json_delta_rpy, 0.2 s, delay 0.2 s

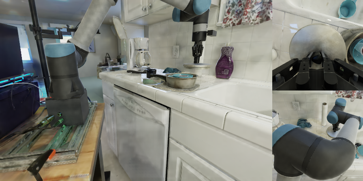R 712 107 131, 0 0 -100, -76 -64 0, 18. Camera 232 -642 184, 14 95 -28, 99 -15 -2

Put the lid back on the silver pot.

{"arm": {"position": {"x": -27.7, "y": -26.9, "z": 1.6}, "rotation": {"roll": 0.0, "pitch": 0.0, "yaw": -1.8}, "grip": 0.00}}
